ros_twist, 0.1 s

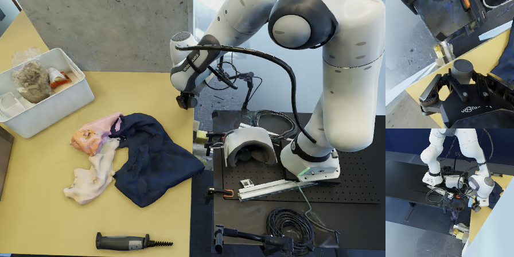R 462 -243 68, -8 4 -100, 45 89 0, 57. Camera 394 411 889, 4 -53 -85, -100 -8 0

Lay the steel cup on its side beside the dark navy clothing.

twist: {linear: {x: 0.153, y: -0.046, z: -0.017}, angular: {x: -0.44, y: -0.84, z: 0.02}}
gripper: {position: 0.016}
